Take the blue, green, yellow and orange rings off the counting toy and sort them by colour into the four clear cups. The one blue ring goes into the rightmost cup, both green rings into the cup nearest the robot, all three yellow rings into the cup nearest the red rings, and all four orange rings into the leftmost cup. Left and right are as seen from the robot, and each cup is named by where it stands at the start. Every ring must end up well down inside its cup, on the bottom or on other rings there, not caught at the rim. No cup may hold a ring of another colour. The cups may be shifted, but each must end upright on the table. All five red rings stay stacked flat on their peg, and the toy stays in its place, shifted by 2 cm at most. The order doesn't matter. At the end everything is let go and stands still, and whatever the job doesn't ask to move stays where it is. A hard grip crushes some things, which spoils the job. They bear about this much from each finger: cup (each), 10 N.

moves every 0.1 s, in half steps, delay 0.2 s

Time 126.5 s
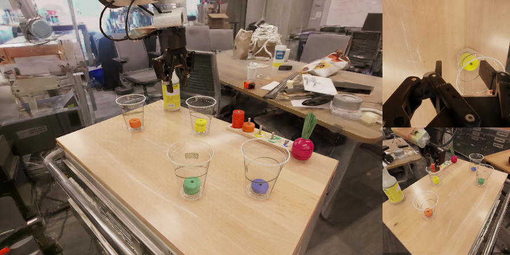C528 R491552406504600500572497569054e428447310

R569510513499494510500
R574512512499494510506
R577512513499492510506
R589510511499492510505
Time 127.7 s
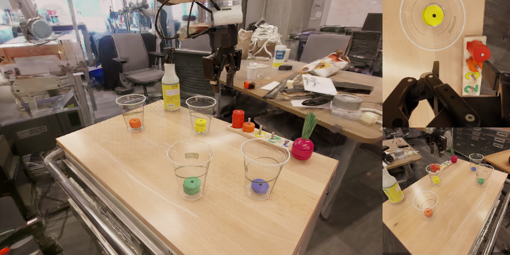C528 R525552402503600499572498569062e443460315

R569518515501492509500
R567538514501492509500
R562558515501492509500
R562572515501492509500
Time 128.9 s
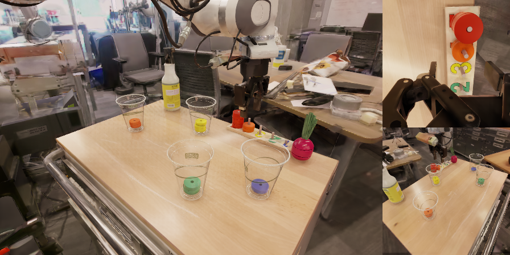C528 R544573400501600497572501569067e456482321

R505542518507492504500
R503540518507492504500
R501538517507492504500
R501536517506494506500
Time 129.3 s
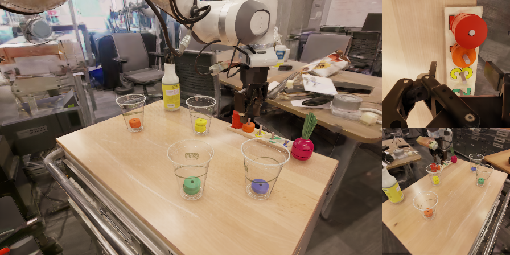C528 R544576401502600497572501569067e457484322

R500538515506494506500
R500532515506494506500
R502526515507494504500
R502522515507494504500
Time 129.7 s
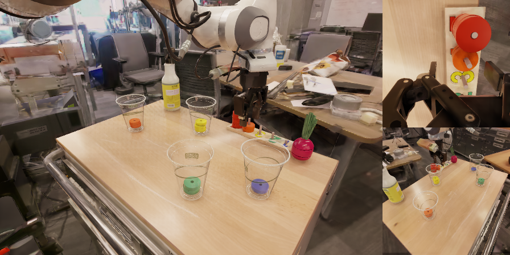C528 R544579401502600497572501569067e457485322

R502518515506494506500
R500518515505494506500
R500518515505494506500
R501516511505494506500
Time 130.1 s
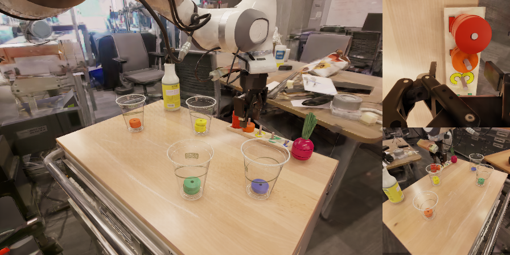C528 R544579401502600498572500570067e457486322

R503512505503496503500
R504506501
hold
R500496500
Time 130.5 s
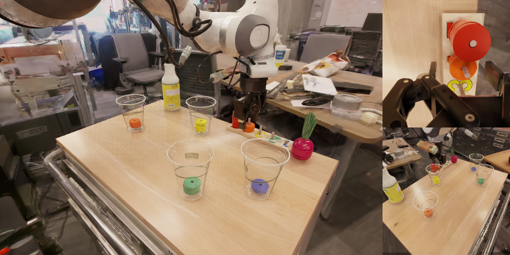C528 R544582403500600500570500571067e458488322

R498496499
R496496499
R495498496
R495500496
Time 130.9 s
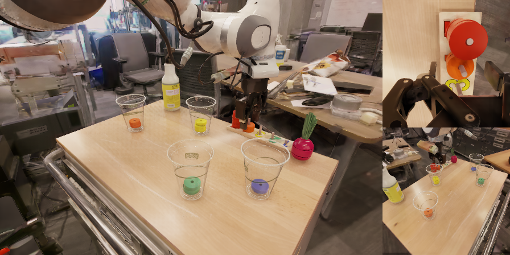C528 R545582403500600501570499571067e458489322

R495500496
R497500497
hold
hold
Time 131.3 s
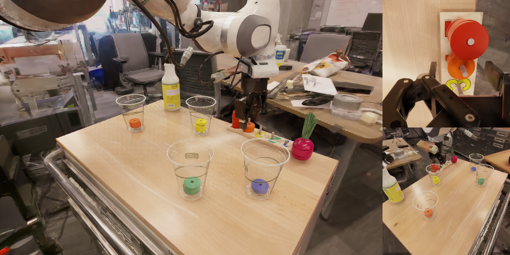C528 R545582403500600500570500571067e458489322

R498498499498500499462
R498498499498500499462
R498498499498500499465
R501498498500500500474
R501498498500500500483
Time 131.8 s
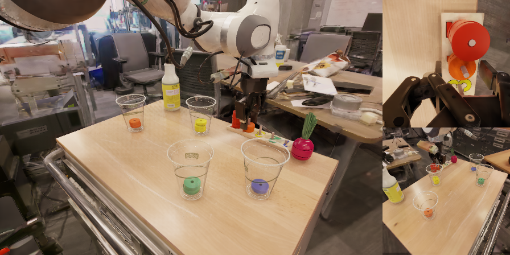C528 R544582403499600500570500572041e458489322

R501498498500500500492
R501498498500500500492
R501498498500500500492
hold
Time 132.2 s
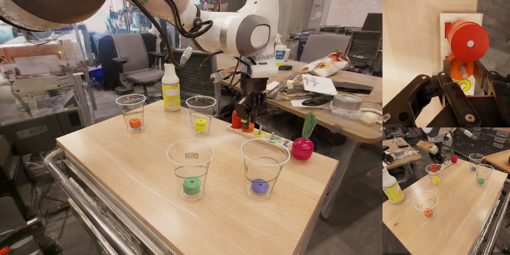C528 R544581403500600500570500572036e458489322

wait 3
R501490498
R501482498
R501476498
R499470498
R499470498
R499470498
R497470495
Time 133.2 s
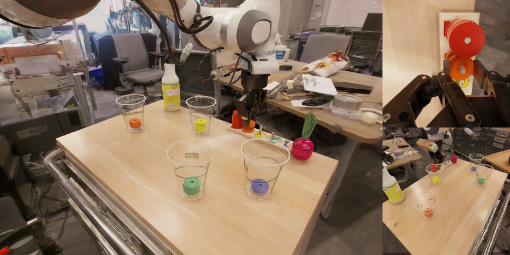C528 R545578403500600500570500571036e458487322

R497472495
R499464496
R499458496
R489426495
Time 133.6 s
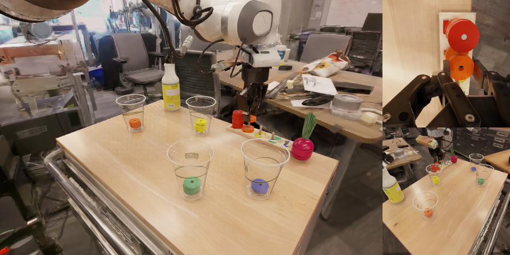C528 R545573402500600500570500571036e457485321

R480396496
R441388503
R404392506
R379430507
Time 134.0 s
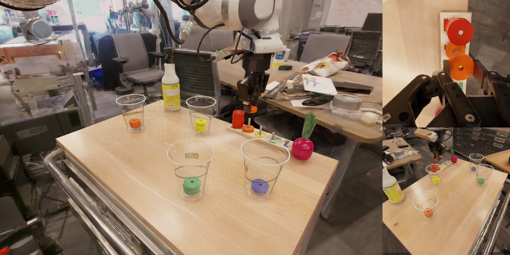C528 R542560403500600501569499572036e454478320

R368466501
R374492495
R409506489497504497490
R418510487497504495490
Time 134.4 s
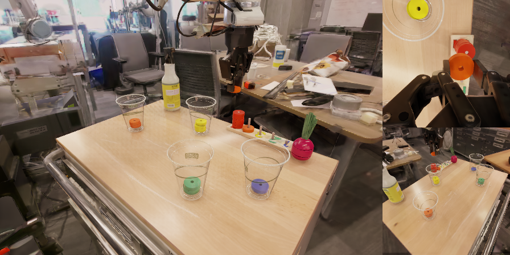C528 R527552407497600501569501573036e447467319

R419508492500504494490
R409506495500504494490
R421502497500504492490
R416500499500504492490
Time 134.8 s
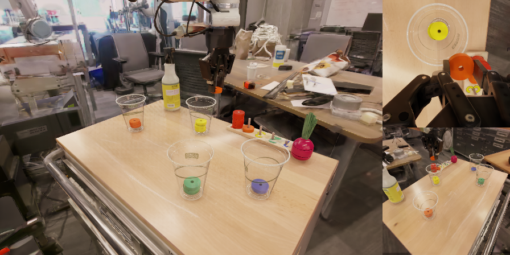C528 R515553407496600500569503572036e441460317

R413500503500502492490
R407500503502502492490
R422500503502502492490
R419500504502502492490
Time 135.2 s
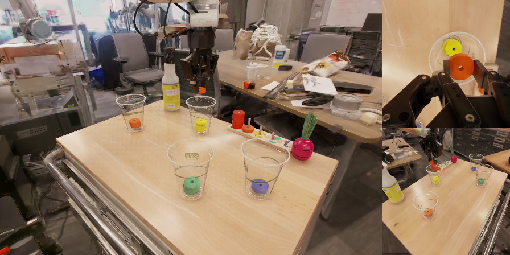C528 R502553408497600499569503572036e435454315

R415500505502502492490
R408500507502502492490
R422500508504502493490
R420498509504502493490
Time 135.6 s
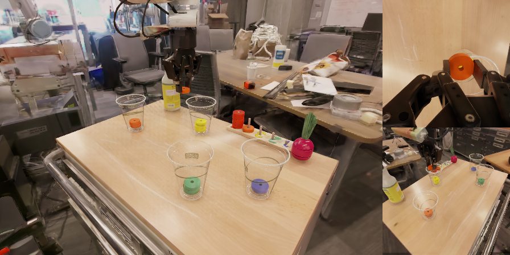C528 R488553409497600498570504572036e429450313

R418498508504502493490
R410498508504502493490
R424498508504502493490
R420498509504502493490
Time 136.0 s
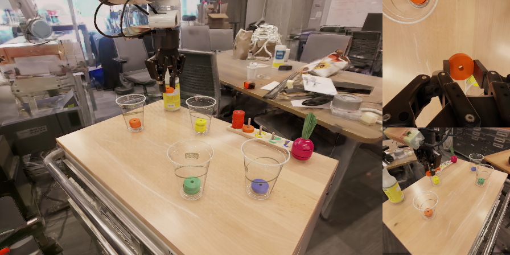C528 R476553410496600498570504571036e425447311

R419498511504502493490
R419498511504502493490
R426498511505502491490
R436502510505502491490
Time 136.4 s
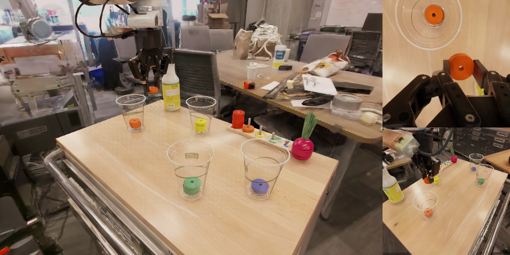C528 R466553412496600498570504571036e421445310

R449506509504502493490
R460508509504502493490
R468508509504502493490
R474506509506502494490
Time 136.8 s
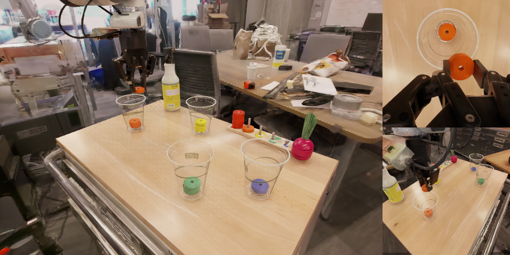C528 R456554412497600497570504571036e419444309

R476506509506500494490
R479504508506500494490
R479502508506500494490
R478502510506502494490
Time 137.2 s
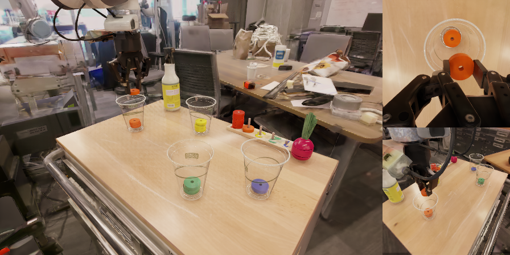C528 R453555413496600497570504571036e418444309

R483500509506502494490
R487500509506502494490
R493498508506502494490
R496498507506500494490
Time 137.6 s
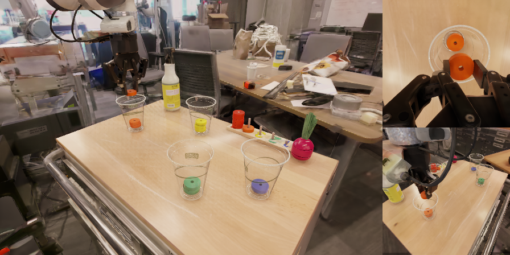C528 R451556413496600497570504571036e417443309

R496498507506500494490
R496498507506500494490
R496498505504502493490
R497498503
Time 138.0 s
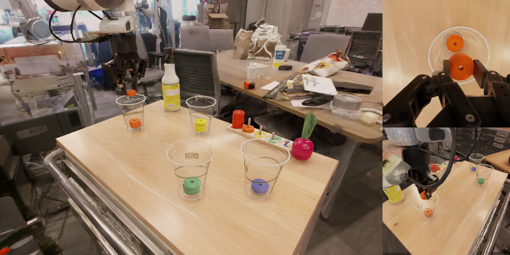C528 R451556413498600499570502571036e417443309

hold
hold
hold
hold
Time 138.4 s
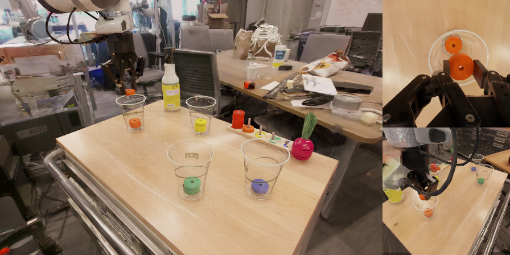C528 R450555414500600500571500571036e417443308

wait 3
R502526501
R502552501
R501572502
R503584505
R504576507
R503562509
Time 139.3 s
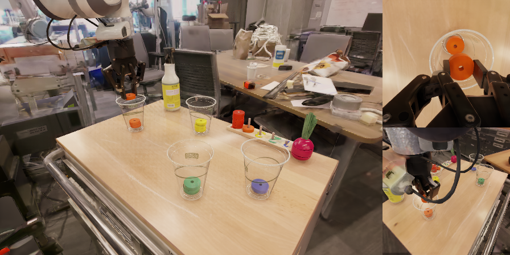C528 R450563413500600500571500570036e417444310

R503538509
R503520509
R503510509
R503506509
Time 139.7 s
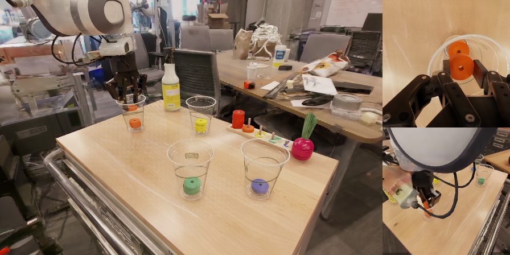C528 R450569413500600500571500570036e418446312

R504506507500498500514
R504506507500498500506
R502506507500498500506
R502506507
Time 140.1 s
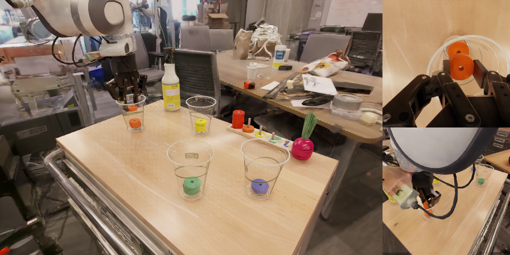C528 R450569413500600500571500570043e418446313

R502504507
R502502507
R503500505
R501498502
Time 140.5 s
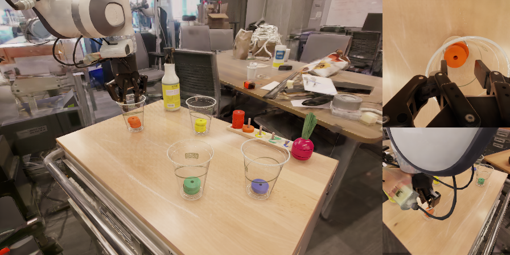C528 R450570413500600500571500571042e418446313

hold
hold
hold
R499484498
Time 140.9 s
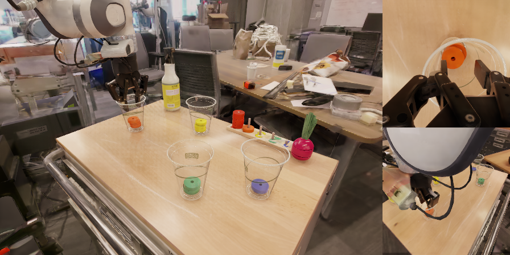C528 R451570414500600500571499571042e418447314

R499468498
R499440496
R497416491
R529404482
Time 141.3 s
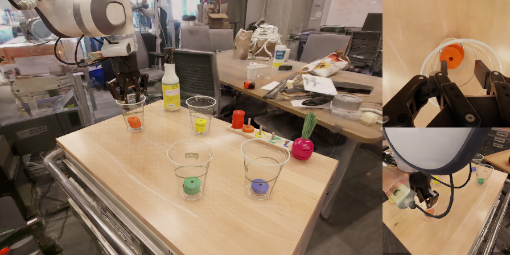C528 R451567416501600501570499571042e418446313

R560402475
R585428470497502503506
R598458467495502503506
R595482471
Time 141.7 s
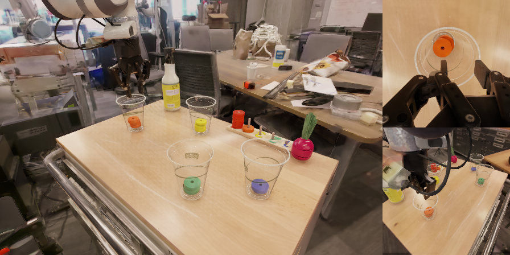C528 R458556415501600502570498571044e419445310

R561496479
R556502488
R559502491
R572502491
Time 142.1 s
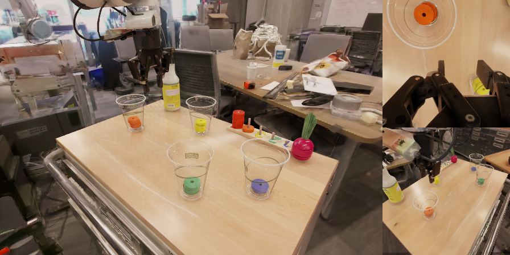C528 R472553411502600501571498571048e423445309

R557500492
R561500493498500506506
R564500495500500506506
R573498493500500508505
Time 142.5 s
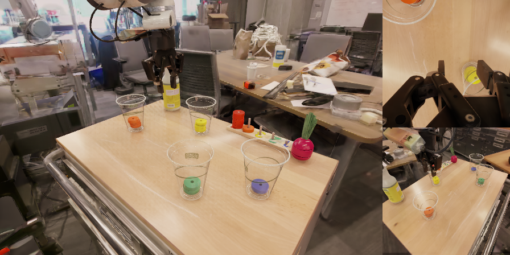C528 R485553410503600500570498571052e427447311

R554500496500502508500
R558500495500502508500
R561500498500502508500
R572500497500502508500
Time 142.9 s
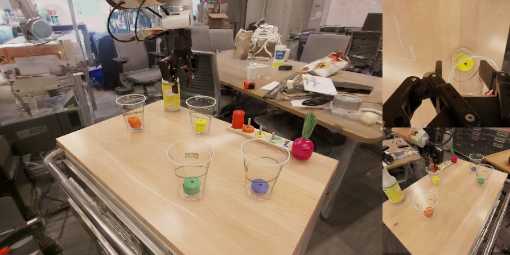C528 R495553408503600500570498571054e431450312

R554500500500502508500
R559500499500500506506
R563500500500500506506
R573498500500500506500
